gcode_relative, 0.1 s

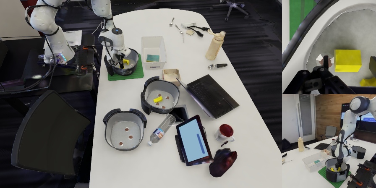R 409 -35 55, -2 1 -100, -9 100 1, 65. Camera 443 -1034 1120, 7 55 -83, 99 -13 0

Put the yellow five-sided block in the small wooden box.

G91 G1 X-0.2 Y0.3 Z-2.3 A0.0 B0.0 C0.0 S65.6
